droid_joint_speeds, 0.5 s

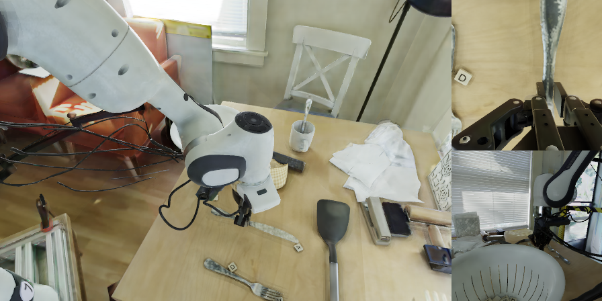R joints 14 26 -19 -126 16 150 36, 549 -50 63, 0 0 -100, 78 62 0, 15. Camera 328 -348 688, 35 63 -70, 87 -50 -2

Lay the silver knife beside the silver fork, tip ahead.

[-0.07, -0.21, 0.09, -0.36, -0.13, 0.18, -0.65, 1.00]
